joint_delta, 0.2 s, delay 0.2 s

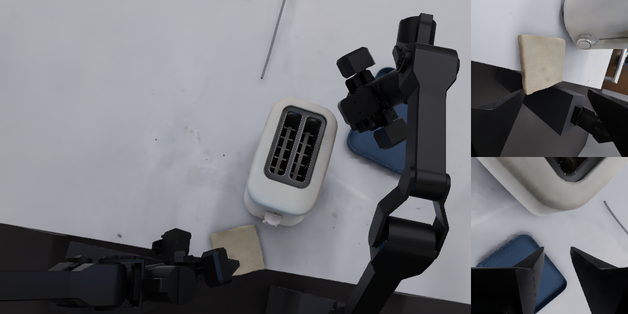R joints 0 124 116 -75 -15 -130, 445 -203 147, 10 26 -96, 74 63 24, 34. L joints -78 57 15 -4 -9 -99, 82 -6 72, 30 -64 -70, 30 -64 71, 85. Camera 78 -39 917, 27 6 -96, 21 -98 0

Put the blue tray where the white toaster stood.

R460446344595571742500 L500500500500500500499
